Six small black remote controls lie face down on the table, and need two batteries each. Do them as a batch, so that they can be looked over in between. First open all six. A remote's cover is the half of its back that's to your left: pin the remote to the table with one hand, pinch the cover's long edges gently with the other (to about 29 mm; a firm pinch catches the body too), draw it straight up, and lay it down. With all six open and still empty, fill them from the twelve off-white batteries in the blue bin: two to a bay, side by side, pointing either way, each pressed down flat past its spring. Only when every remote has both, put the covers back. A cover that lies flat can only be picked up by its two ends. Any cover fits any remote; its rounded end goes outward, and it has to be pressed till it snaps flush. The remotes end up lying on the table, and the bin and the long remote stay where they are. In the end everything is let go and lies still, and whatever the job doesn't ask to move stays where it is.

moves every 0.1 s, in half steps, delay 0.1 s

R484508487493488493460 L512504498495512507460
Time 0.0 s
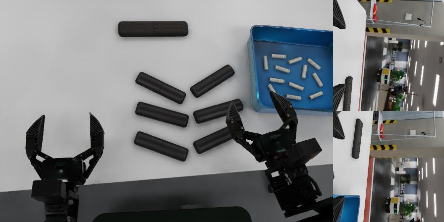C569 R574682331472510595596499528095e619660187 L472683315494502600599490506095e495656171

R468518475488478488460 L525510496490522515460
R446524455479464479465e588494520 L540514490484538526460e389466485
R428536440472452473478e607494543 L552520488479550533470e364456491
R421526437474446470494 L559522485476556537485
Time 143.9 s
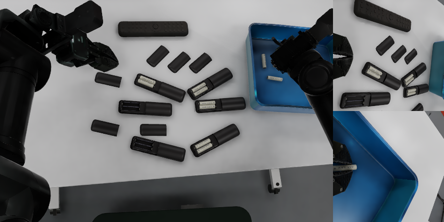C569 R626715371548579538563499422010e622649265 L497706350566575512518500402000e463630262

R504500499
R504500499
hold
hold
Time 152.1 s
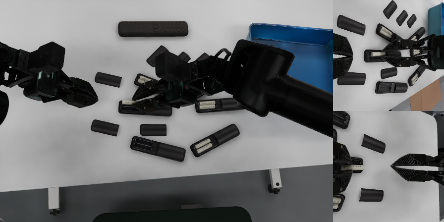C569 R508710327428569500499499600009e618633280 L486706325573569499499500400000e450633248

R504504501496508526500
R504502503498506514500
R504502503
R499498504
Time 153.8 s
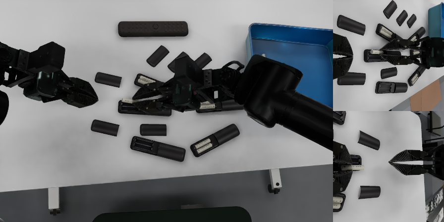C569 R509712328420560502503500600010e622639275 L486706325573569499499500400000e450633248

R511508496
R511508496
R509508495
R507506495
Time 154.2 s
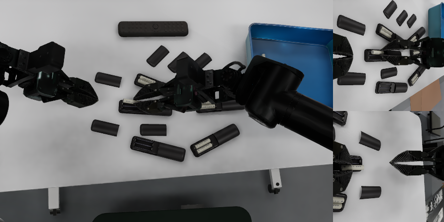C569 R510712328420560502503500600010e622639275 L486706325573569499499500400000e450633248

R503504496
R502502498
R500502498
hold
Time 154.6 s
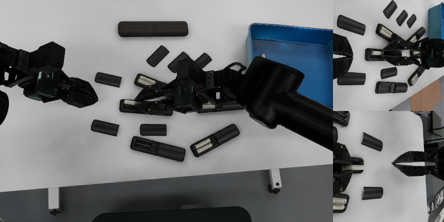C569 R511713327421561502503500600010e623639275 L486706325573569499499500400000e450633248

hold
R500498500
R502498500
R502496502502500500509
R504498503502500500509
R504498503500500500508
hold
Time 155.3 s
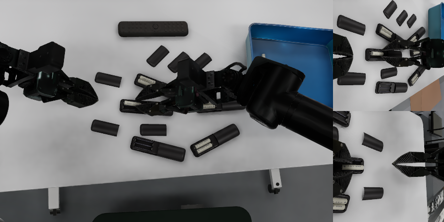C569 R511713327421561502502500600017e623639275 L486706325573569499499500400000e450633248

hold
R501498504
R501498504
hold
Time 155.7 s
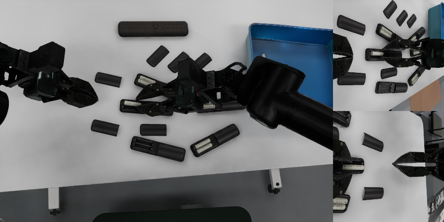C569 R511713327421561502502500600018e624639275 L486706325573569499499500400000e450633247

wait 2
R511476506500506500500 L524502502499500508500
R523454510500512500500 L548504503500500514500
R568448531498534500500 L583504503501504518500
R606458545494552497500 L597508501501504522500
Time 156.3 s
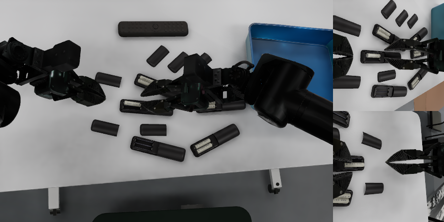C569 R517706331422561511515501599018e632637273 L494707326566575500500499400000e449632246

R632470549492560497500 L585508499501506520500
R628468546492560497500 L561510501501506516500
R630470547492562497500 L528514502500504510500
R628468548494562497500e549516443 L514514500
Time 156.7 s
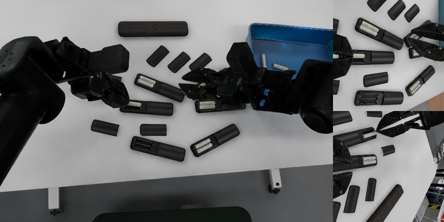C569 R541701341433565537552505585018e647637266 L505709326557582498498499400000e449632247

R630472547492562497500e537520447 L500518500
R628472546492562499500 L498518500
R634474549492562499500 L497520493
R634476549492562499500 L496524489
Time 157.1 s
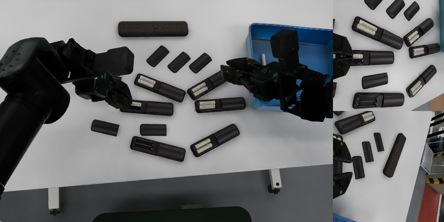C569 R572694353461569561587507548018e655640257 L507711327557582498497501400000e451633248

R634488549492564497500 L496522487
R636498552492564497500e484524485 L495512491
R596542535494546499500 L498500498
R563580522496530499500 L500490502
